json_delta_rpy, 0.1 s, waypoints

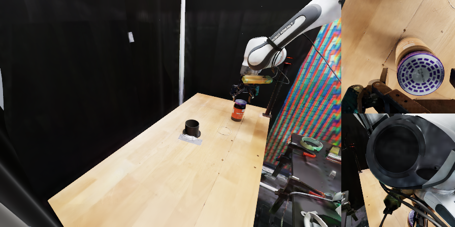R 507 -191 130, -2 0 -100, 82 57 -1, 88. Camera 365 680 498, 54 -67 -50, -78 -62 0

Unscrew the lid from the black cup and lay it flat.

{"arm": {"position": {"x": 3.6, "y": 0.7, "z": -2.4}, "rotation": {"roll": 0.2, "pitch": -1.0, "yaw": -0.3}}}
